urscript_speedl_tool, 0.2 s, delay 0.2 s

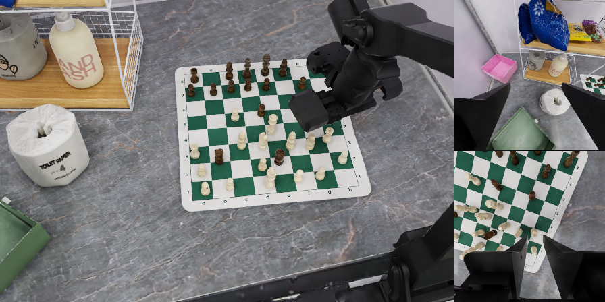R 192 637 489, -8 98 16, 90 0 43, 26. L -396 419 404, -17 64 75, 98 0 21, 86. Camera 712, 0 84 55, 100 -1 0

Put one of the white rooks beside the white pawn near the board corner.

speedl(in_tool([-0.010, 0.003, 0.060, 0.00, 0.00, 0.00]), a=5) # right
rq_move(178) # right
speedl(in_tool([0.000, 0.000, 0.000, 0.00, 0.00, 0.00]), a=5) # left
rq_move(0) # left
